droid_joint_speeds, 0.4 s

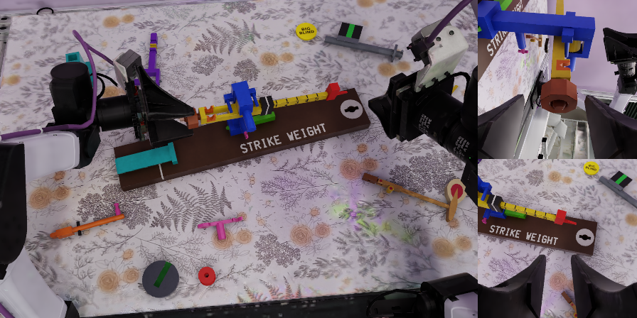R joints 8 52 49 -21 -15 -6, 301 -221 244, 84 37 -39, 40 -92 0, 28. L joints -8 108 51 32 70 -67, 349 90 140, 19 -97 -14, 3 -13 99, 62. Camera -47 19 813, 42 -2 -91, -7 -100 -1

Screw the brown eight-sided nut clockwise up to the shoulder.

[0.00, 0.00, 0.00, 0.00, 0.00, 0.00, 0.67, 0.00, 0.01, -0.01, 0.04, 0.00, -0.02, 0.27]
